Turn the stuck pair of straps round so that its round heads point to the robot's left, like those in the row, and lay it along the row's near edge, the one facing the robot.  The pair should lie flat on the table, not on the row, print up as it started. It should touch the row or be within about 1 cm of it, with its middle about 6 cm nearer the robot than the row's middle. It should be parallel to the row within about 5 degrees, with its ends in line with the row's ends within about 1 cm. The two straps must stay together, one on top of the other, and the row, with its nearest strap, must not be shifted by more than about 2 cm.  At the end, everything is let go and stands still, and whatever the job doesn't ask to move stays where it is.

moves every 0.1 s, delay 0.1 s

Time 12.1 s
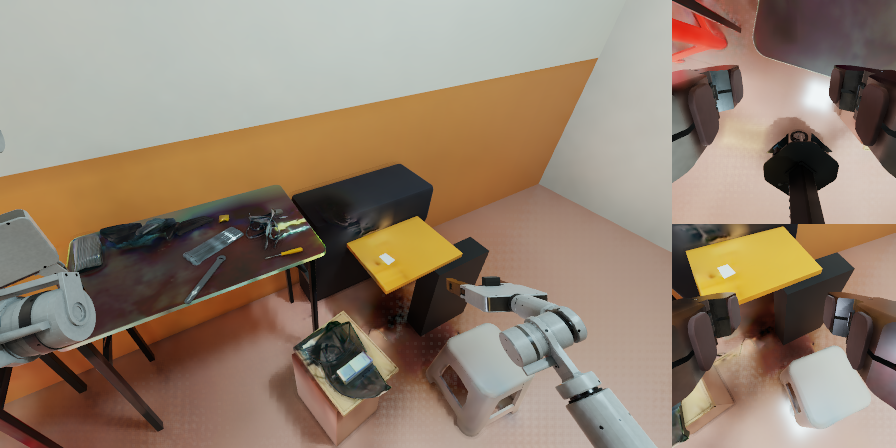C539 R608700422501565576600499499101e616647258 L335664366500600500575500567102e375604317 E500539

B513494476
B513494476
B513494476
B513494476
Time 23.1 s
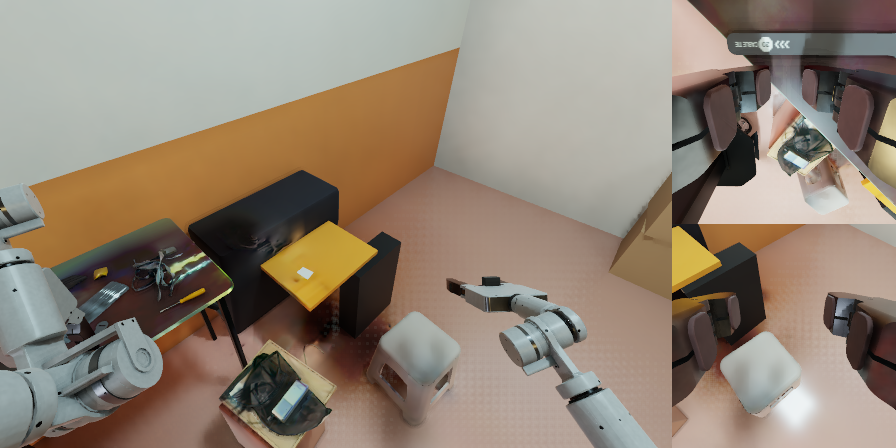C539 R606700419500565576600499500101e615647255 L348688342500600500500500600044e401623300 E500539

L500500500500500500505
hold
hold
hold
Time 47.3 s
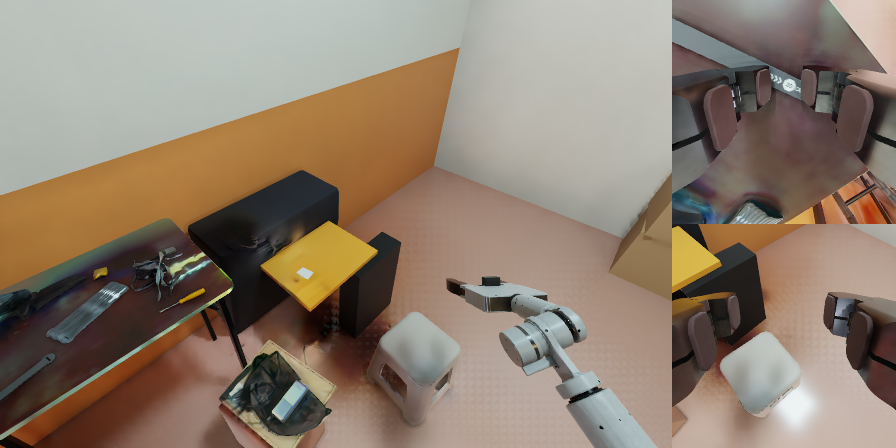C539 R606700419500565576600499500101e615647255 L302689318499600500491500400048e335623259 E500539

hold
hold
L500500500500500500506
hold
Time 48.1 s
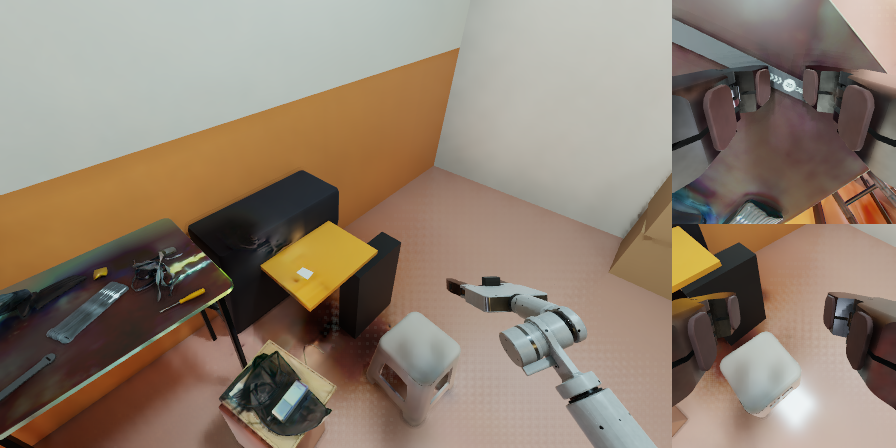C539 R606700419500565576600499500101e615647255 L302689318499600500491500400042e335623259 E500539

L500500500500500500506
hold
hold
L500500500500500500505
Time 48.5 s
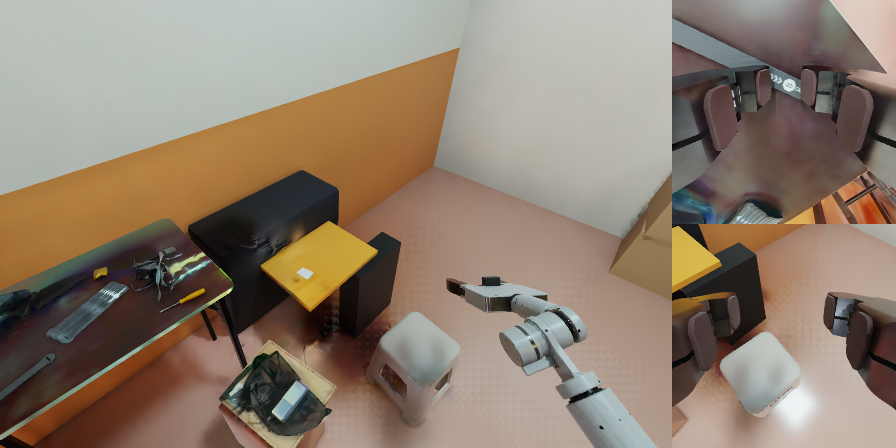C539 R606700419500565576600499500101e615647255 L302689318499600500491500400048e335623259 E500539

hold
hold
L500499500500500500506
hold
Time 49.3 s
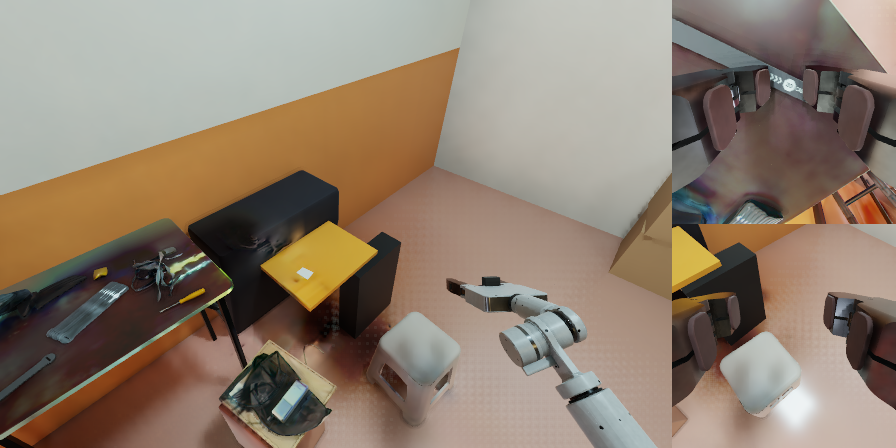C539 R606700419500565576600499500101e615647255 L302689318499600500491500400043e335623259 E500539

L500500500500500500505
hold
hold
L500500500500500500506
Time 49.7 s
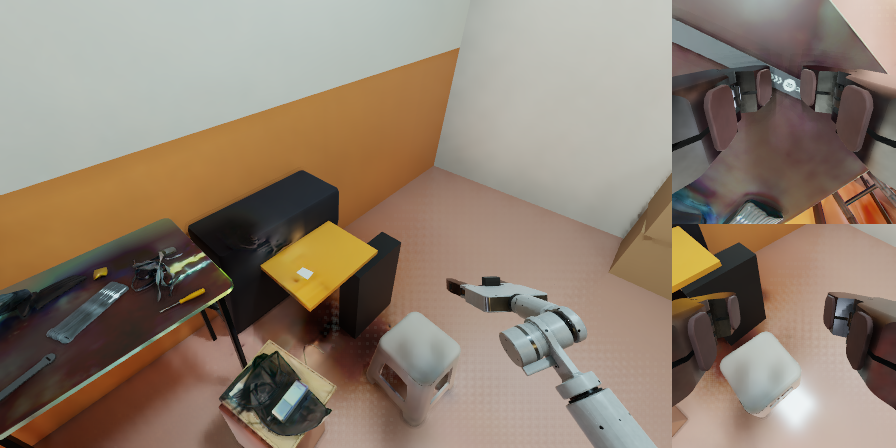C539 R606700419500565576600499500101e615647255 L302689318499600500491500400045e335623259 E500539

hold
hold
L500500500500500500506
hold
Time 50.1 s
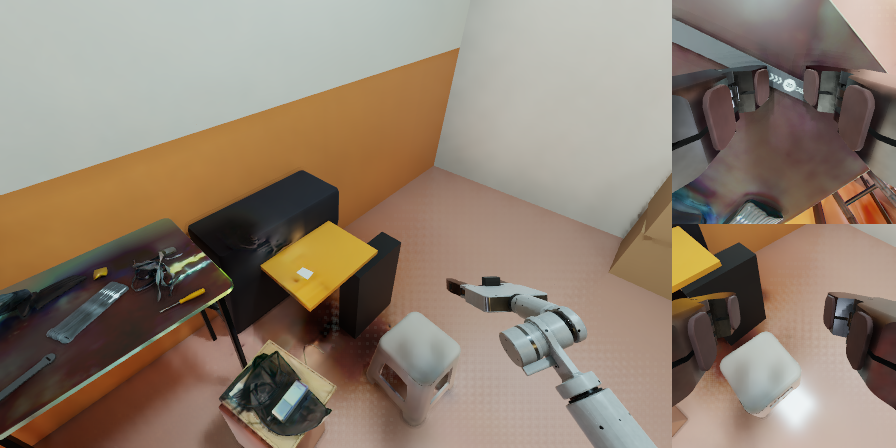C539 R606700419500565576600499500101e615647255 L302689318499600500491500400047e335623259 E500539

hold
L500500500500500500505
hold
hold
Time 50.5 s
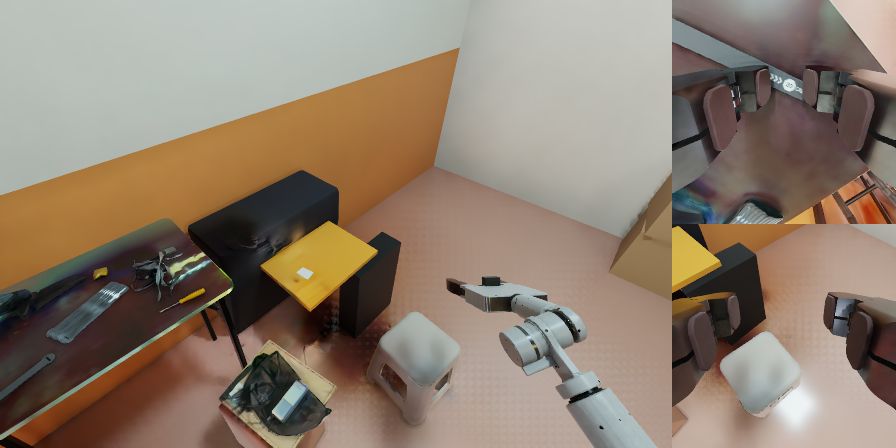C539 R606700419500565576600499500101e615647255 L302689318499600500491500400044e335623259 E500539

L500499500500500500506
hold
hold
L500500500500500500506
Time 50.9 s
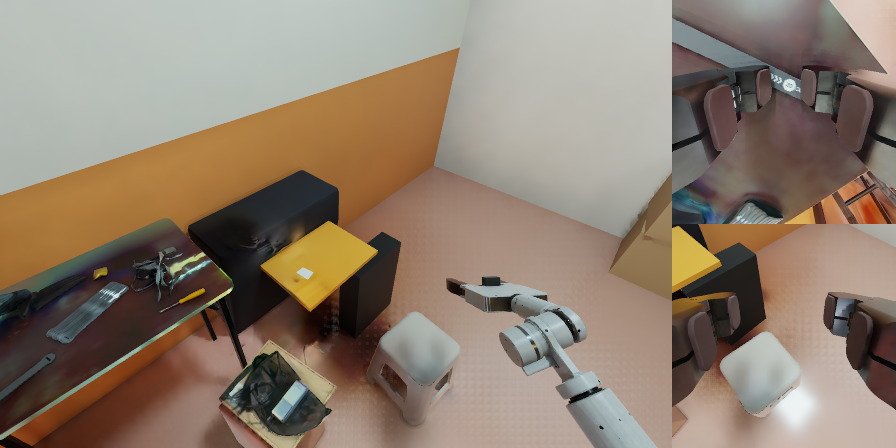C539 R606700419500565576600499500101e615647255 L302689318499600500491500400048e335623259 E500539

hold
hold
L500500500500500500505
hold
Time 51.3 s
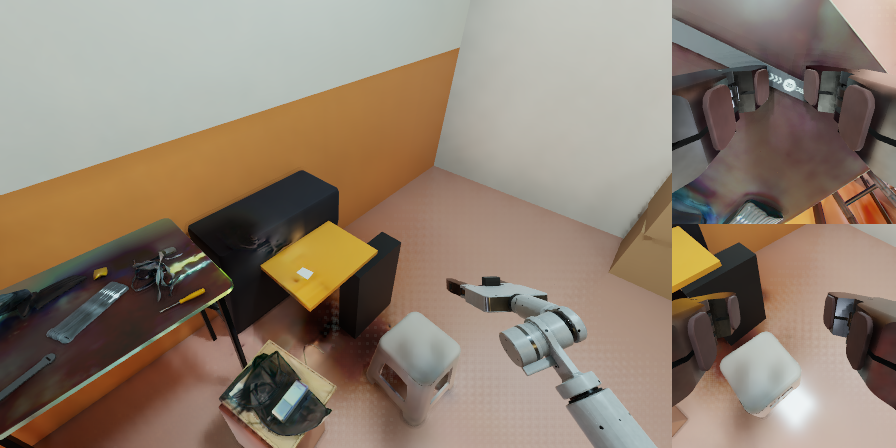C539 R606700419500565576600499500101e615647255 L302689318499600500491500400046e335623259 E500539

hold
L500500500500500500506
hold
hold
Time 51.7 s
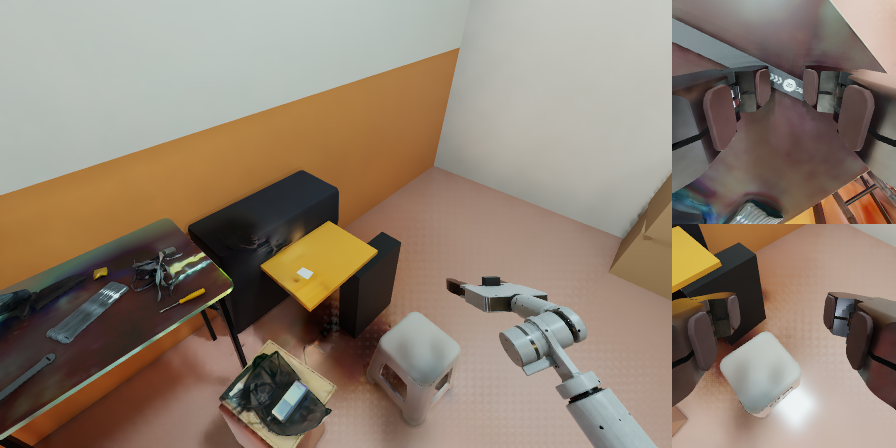C539 R606700419500565576600499500101e615647255 L302689318499600500491500400044e335623259 E500539

L500500500500500500505
hold
hold
L500499500500500500506
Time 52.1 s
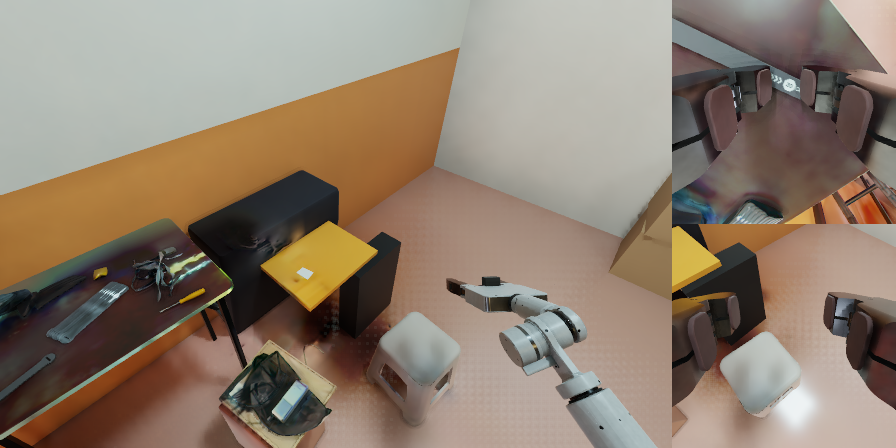C539 R606700419500565576600499500101e615647255 L302689318499600500491500400047e335623259 E500539

hold
hold
L500500500500500500506
hold
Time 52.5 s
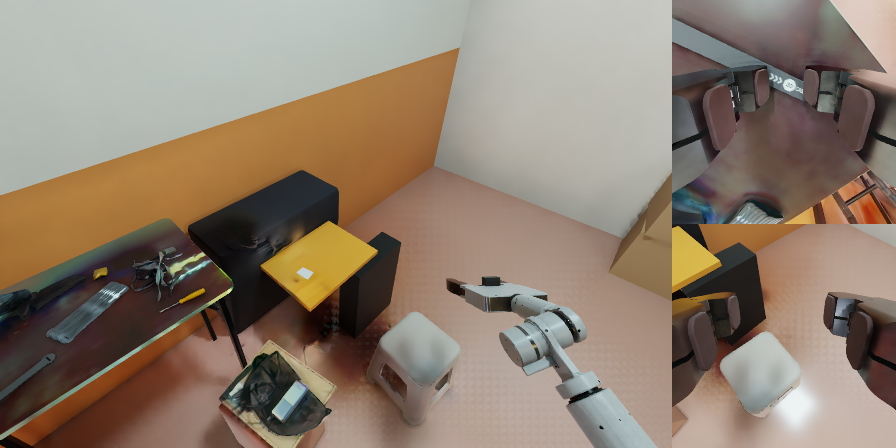C539 R606700419500565576600499500101e615647255 L302689318499600500491500400046e335623259 E500539

hold
L500500500500500500506
hold
hold
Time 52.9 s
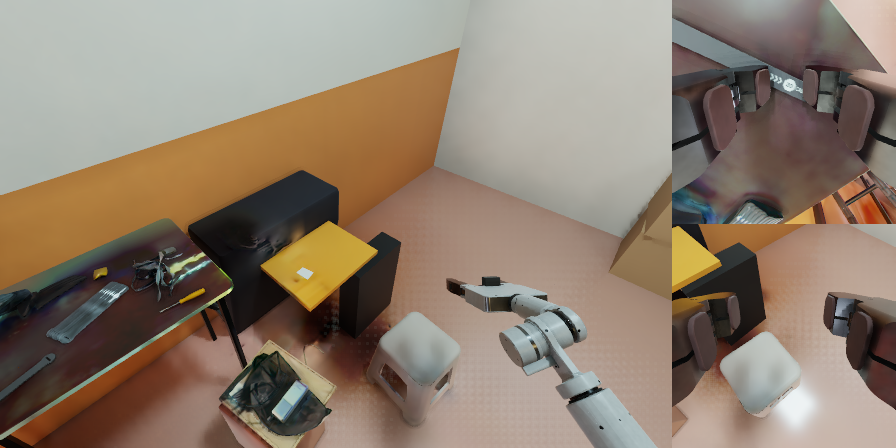C539 R606700419500565576600499500101e615647255 L302689318499600500491500400043e335623259 E500539

L500500500500500500505
hold
hold
L500499500500500500506
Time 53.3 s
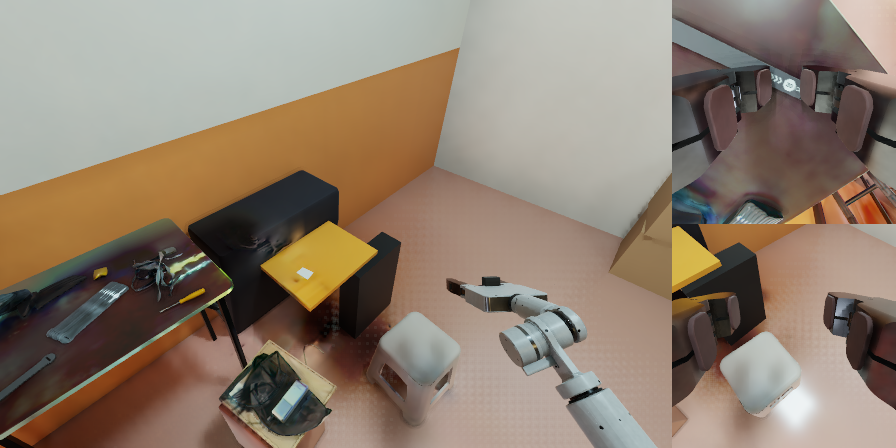C539 R606700419500565576600499500101e615647255 L302689318499600500491500400048e335623259 E500539

hold
hold
L500500500500500500506
hold
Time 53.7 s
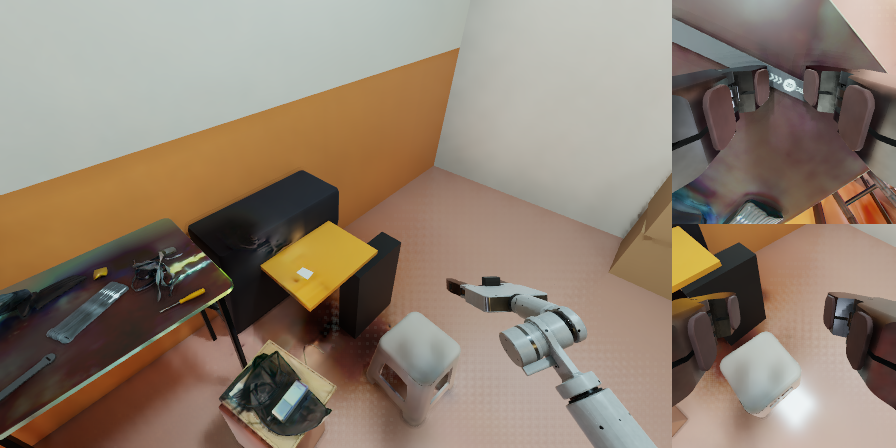C539 R606700419500565576600499500101e615647255 L302689318499600500491500400047e335623259 E500539

hold
L500500500500500500505
L499496504500506500500
L498492509500512500500
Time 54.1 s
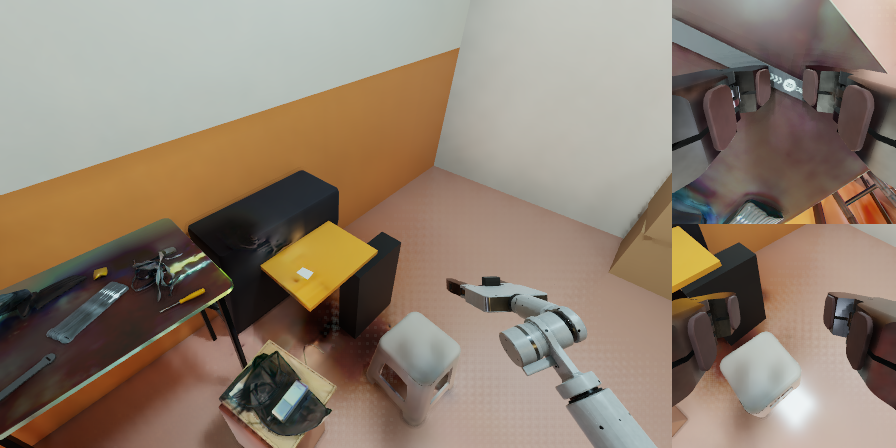C539 R606700419500565576600499500101e615647255 L302689319500600500488500401042e334622259 E500539

L497492509500512500506
L496494510500510500500
L495496512500510500500
L495496513500511500506
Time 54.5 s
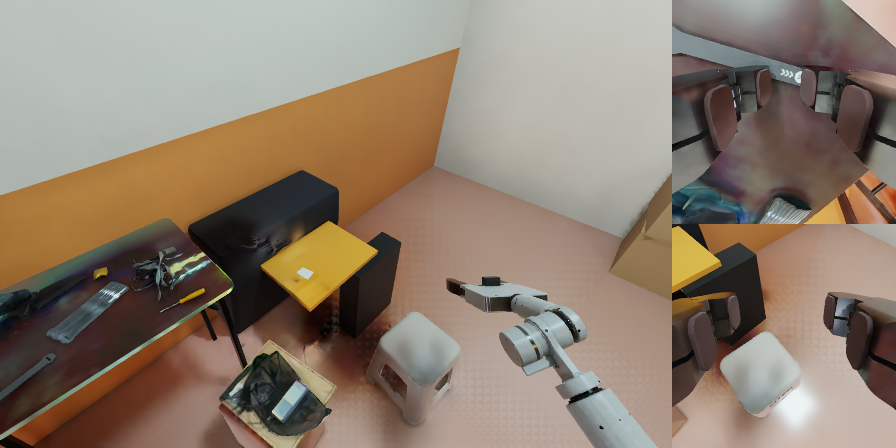C539 R606700419500565576600499500101e615647255 L301687323500600500473500404045e332618261 E500539

L497497508500507500500
L497498508500507500500
L496499512500509500505
L495499513500509500500
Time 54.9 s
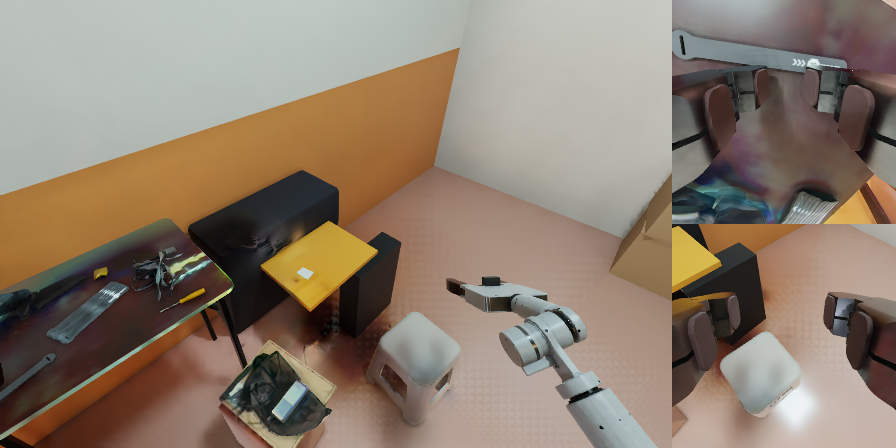C539 R606700419500565576600499500101e615647255 L299686328500600500459500409046e329614263 E500539

L496499511500508500500
L496500510500508500506
L496501510500508501500
L497501509500507501500
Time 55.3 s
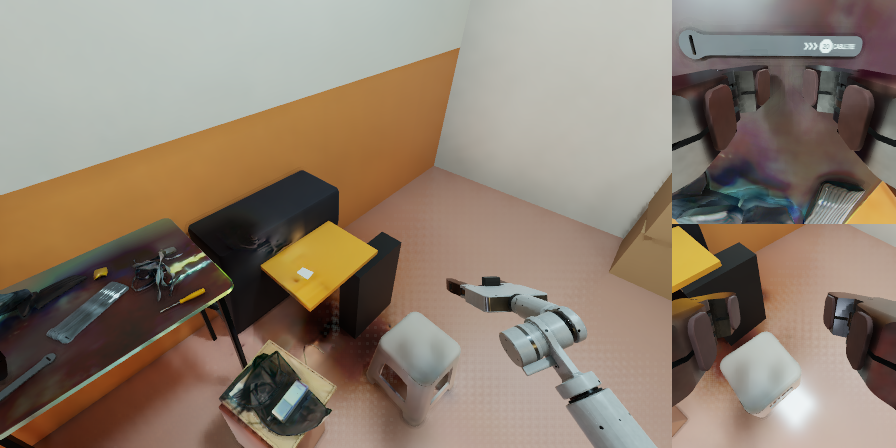C539 R606700419500565576600499500101e615647255 L298686332500600500449500414044e327611265 E500539

L498501508500507500505
L498500507500506500500
L497502506500506500500
L498503505500507500505
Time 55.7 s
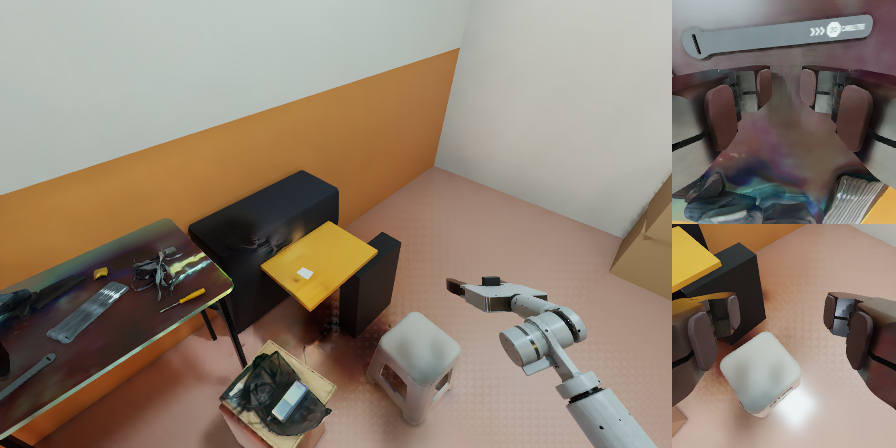C539 R606700419500565576600499500101e615647255 L297686335500600500441500419044e326609266 E500539

L499503504499507500500
L498503504500507500500
L498503504500506500505
L499502502500504500500
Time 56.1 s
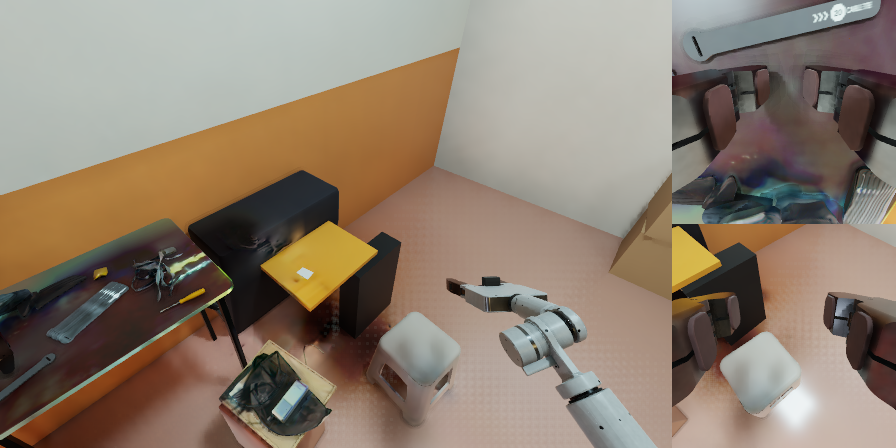C539 R606700419500565576600499500101e615647255 L296688337500600500432500427046e325607267 E500539

L501501499500500500500
L502501497500498500506
L502501498500497500500
L502501498
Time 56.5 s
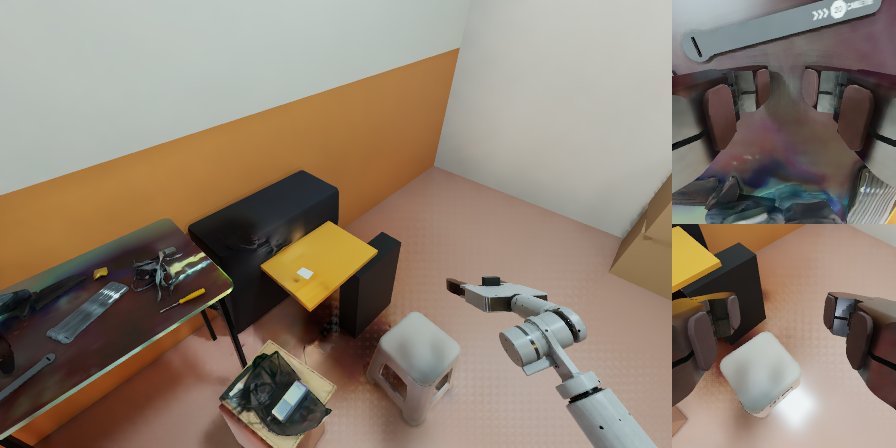C539 R606700419500565576600499500101e615647255 L296688337500600501433500426042e325607267 E500539

L502500498500498500505
L501500497
L501501498500498500500
L502501498
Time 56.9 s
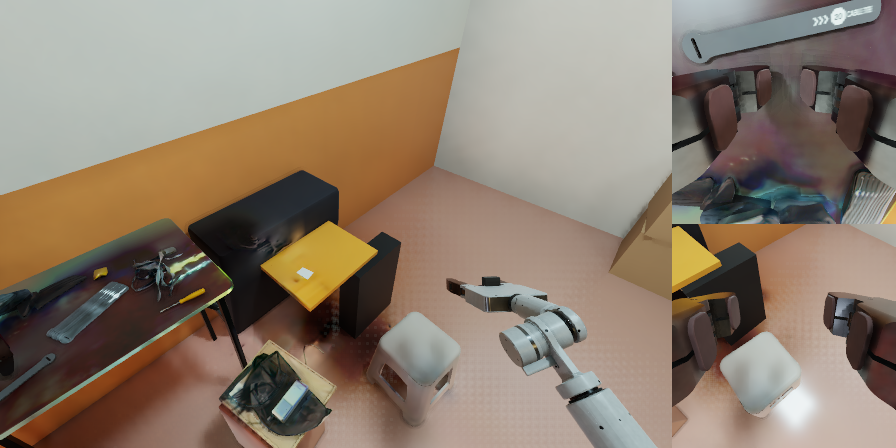C539 R606700419500565576600499500101e615647255 L297688337500600501435500424047e325608266 E500539

L502501498500498500500
L501501498
L501500498500498500500
L502500498
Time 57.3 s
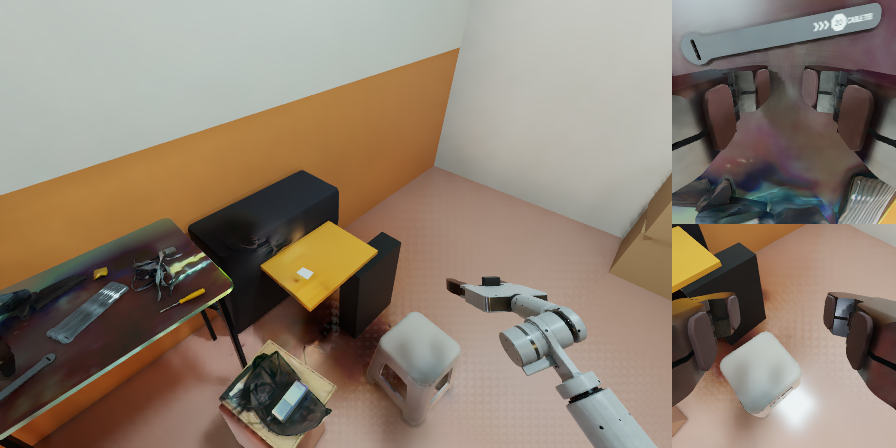C539 R606700419500565576600499500101e615647255 L297688336500600501437500422047e326609266 E500539

L502501498500498500500
L501501498
L501500498500498500500
hold
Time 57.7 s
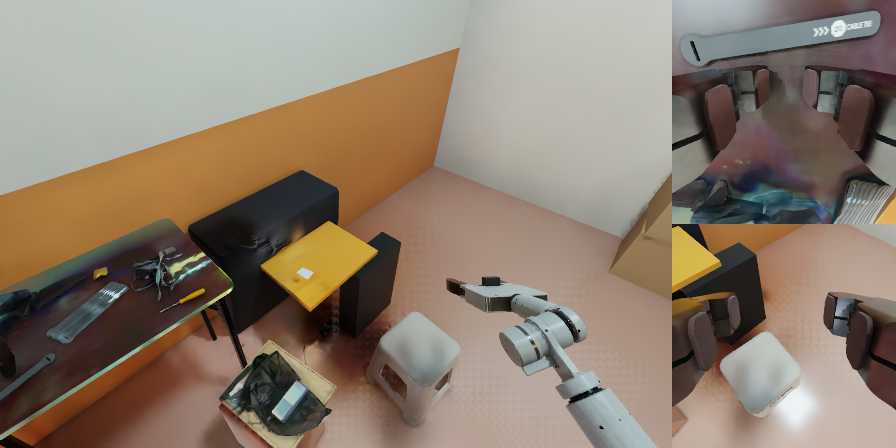C539 R606700419500565576600499500101e615647255 L298688335500600501439500421043e326610265 E500539

hold
hold
hold
hold
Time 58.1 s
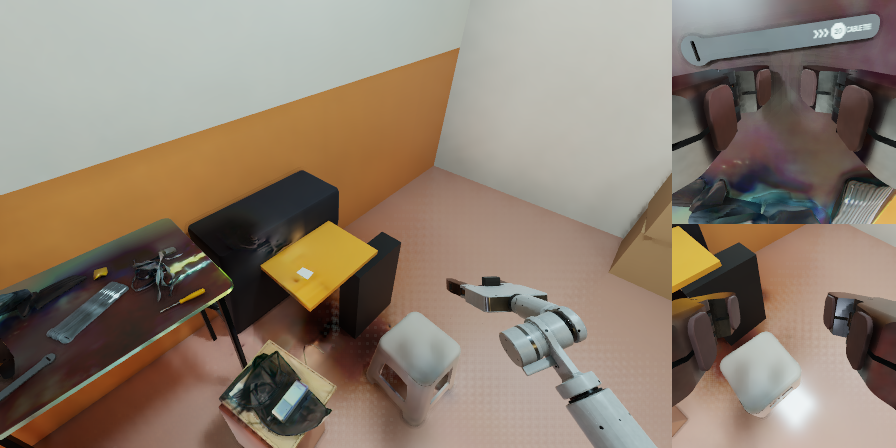C539 R606700419500565576600499500101e615647255 L298688335500600501439500421045e327610265 E500539

hold
hold
hold
hold
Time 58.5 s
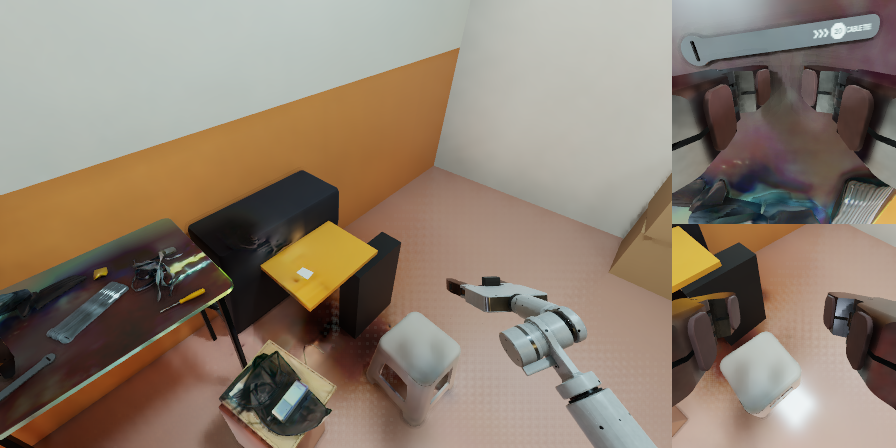C539 R606700419500565576600499500101e615647255 L298688335500600501439500421046e327610265 E500539

hold
hold
hold
hold
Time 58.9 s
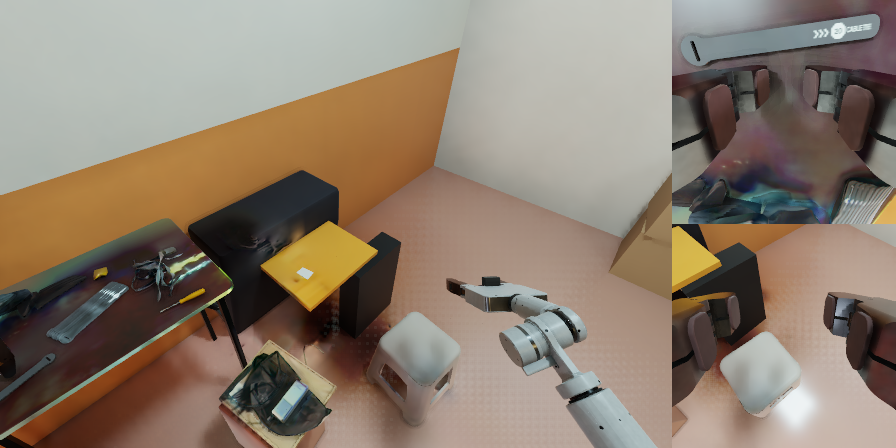C539 R606700419500565576600499500101e615647255 L298688335500600501439500421043e327610265 E500539

hold
hold
L501503496500497500500
L503506491500493500500
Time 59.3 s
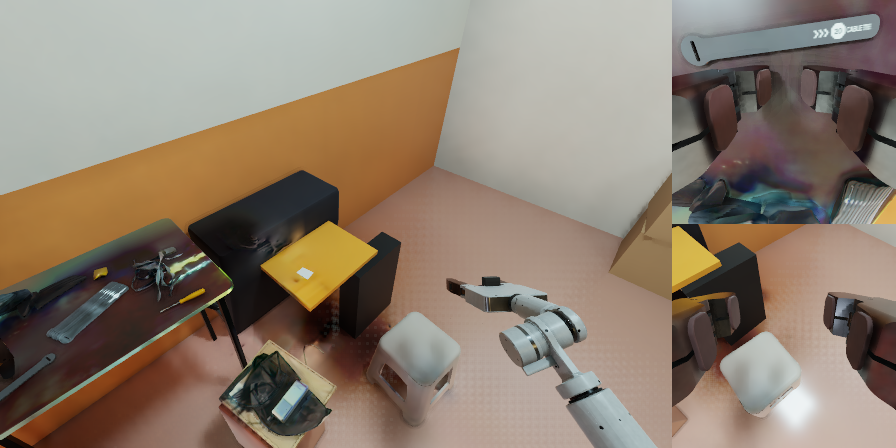C539 R606700419500565576600499500101e615647255 L298689335500600501440500420044e327611265 E500539

L505505490500491500500
L506503492500492500500
L507502494500492500500
L507501494500492500500
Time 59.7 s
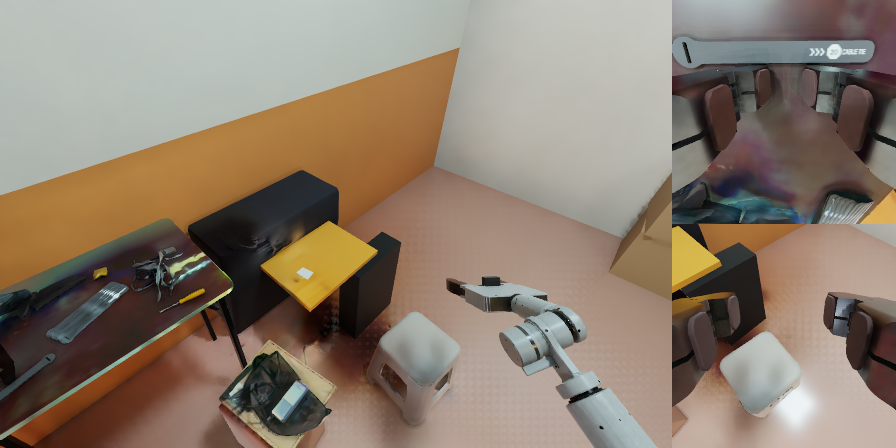C539 R606700419500565576600499500101e615647255 L300690331499600500451500413046e329615263 E500539

L510500494500490500500
L511500493500487500500
L510500494500490499500
L511500494500490499500
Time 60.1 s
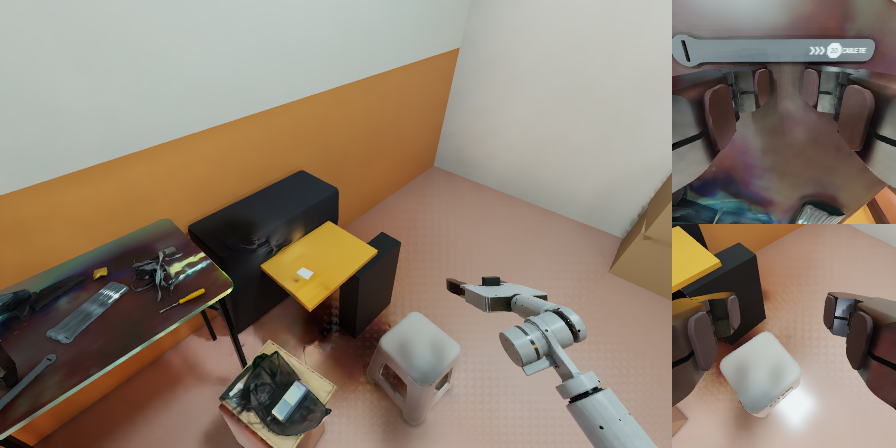C539 R606700419500565576600499500101e615647255 L304690328500600500466500406043e333619262 E500539

L512500494500487500500
L512501495500489500500
L512500497500489500500
L514498498500487500500
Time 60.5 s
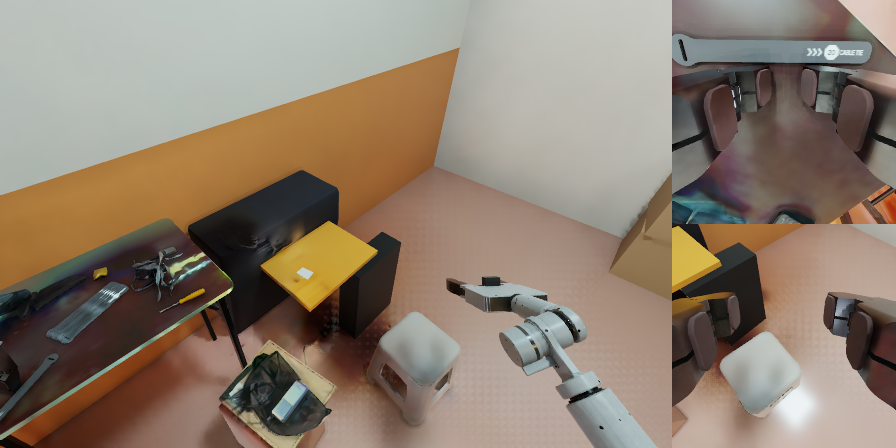C539 R606700419500565576600499500101e615647255 L309691325500600499484499401045e337623263 E500539

L513498499501489500500
L512499499501490500500e517511508
L511500498500490500500e518510509
L512500500500490499500
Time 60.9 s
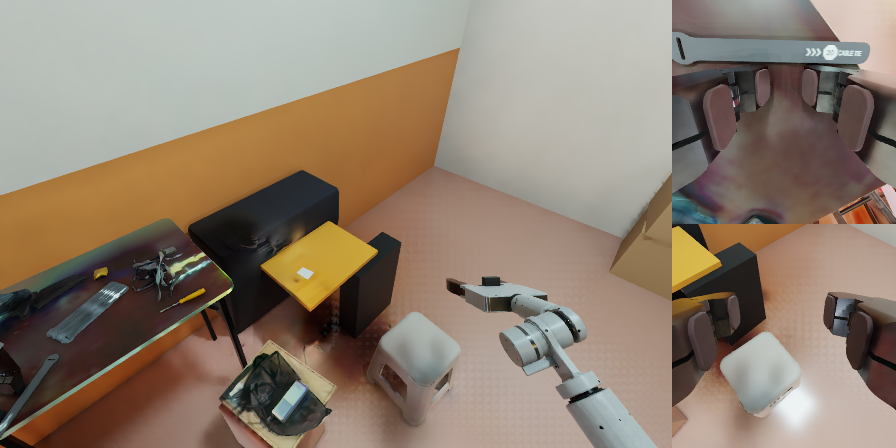C539 R605700419500565576600499500101e615647255 L314690324499600499501499400048e343627265 E500539

L509500500500493500500
L508500500500494500500
L508500500500493500500
L508500500500493500500e515506508
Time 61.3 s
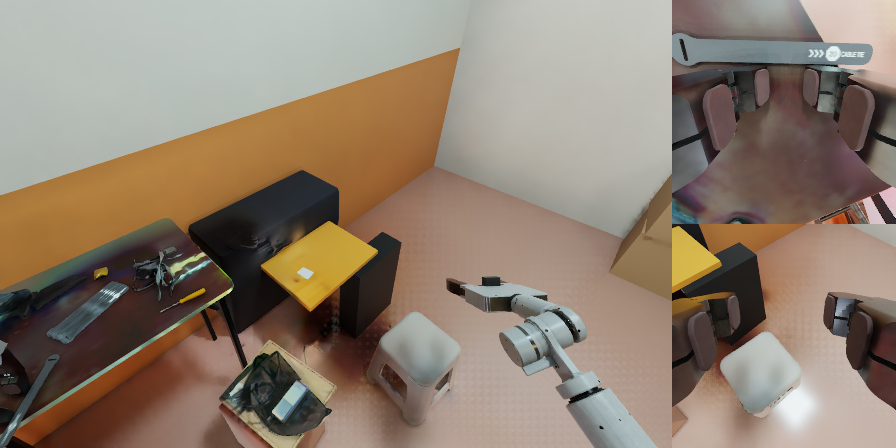C539 R606700419500565576600499500101e615647255 L317690323500600499511499401045e347629267 E500539

L507500500500494500500e516506508
L508500501501495500500
L506500500501496500500
L505500500500496500500
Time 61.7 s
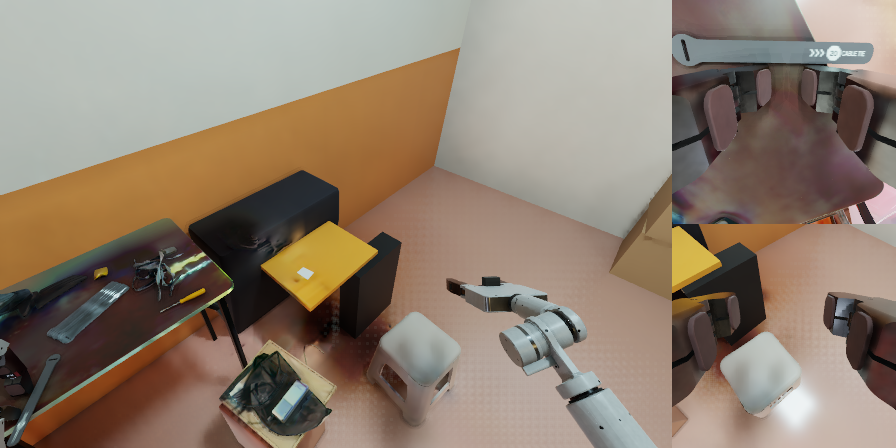C539 R606700419500565576600499500101e615647255 L320690324499600500520500402044e351631269 E500539

L504500501500496500500
L504500501500497500500e512502509
L504500500500497500500e513502510
L505499502500497499500
